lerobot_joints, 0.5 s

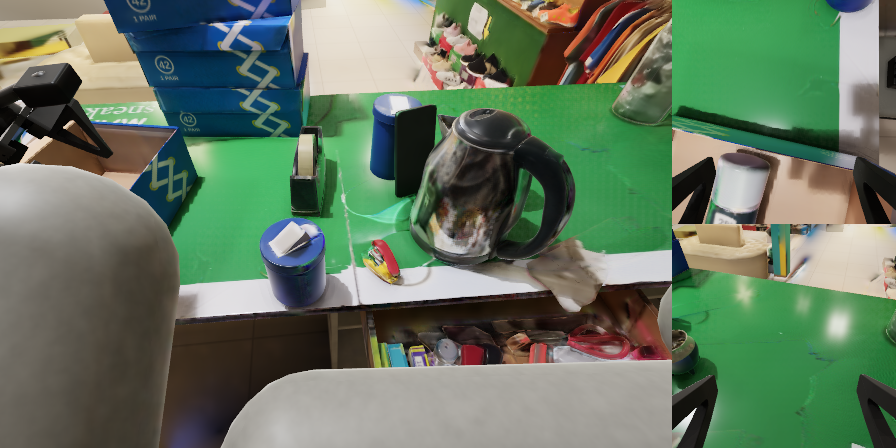R joints 15 58 71 -101 39 44 -75, 444 -554 239, 88 38 -30, 39 -92 -2, 89. L joints -29 120 -29 -113 47 -20 -69, 405 368 174, 14 -51 -85, -99 -9 -11, 88. Torso joints 709. Base. Camera 63 63 445, 67 -2 -74, -3 -100 0
{"right_j1.pos": 15.3, "right_j2.pos": 57.9, "right_j3.pos": 71.5, "right_j4.pos": -100.9, "right_j5.pos": 39.1, "right_j6.pos": 44.4, "right_j7.pos": -75.2, "right_grip.pos": 99, "left_j1.pos": -29.3, "left_j2.pos": 119.5, "left_j3.pos": -29.0, "left_j4.pos": -113.4, "left_j5.pos": 47.3, "left_j6.pos": -19.7, "left_j7.pos": -68.8, "left_grip.pos": 98, "t1.pos": 709.3, "forward.pos": 0.0, "left.pos": 0.0, "turn_left.pos": 0.0}

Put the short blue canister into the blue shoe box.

{"right_j1.pos": 15.3, "right_j2.pos": 57.9, "right_j3.pos": 71.5, "right_j4.pos": -100.9, "right_j5.pos": 39.1, "right_j6.pos": 44.4, "right_j7.pos": -75.2, "right_grip.pos": 99, "left_j1.pos": -32.0, "left_j2.pos": 122.2, "left_j3.pos": -39.8, "left_j4.pos": -119.8, "left_j5.pos": 53.6, "left_j6.pos": -25.2, "left_j7.pos": -63.9, "left_grip.pos": 100, "t1.pos": 709.3, "forward.pos": -0.1, "left.pos": 0.0, "turn_left.pos": 0.0}
